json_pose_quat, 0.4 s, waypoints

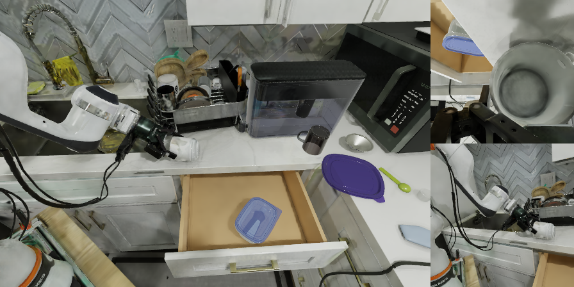R 509 -82 49, 38 -74 -56, 89 46 0, 88. Camera 171 -476 566, 58 41 -70, 58 -81 0
{"arm": {"position": [0.509, -0.082, 0.049], "rotation": [0.400, 0.457, 0.755, -0.245], "gripper": 0.088}}

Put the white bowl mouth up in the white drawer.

{"arm": {"position": [0.515, -0.088, 0.040], "rotation": [0.395, 0.457, 0.760, -0.237]}}
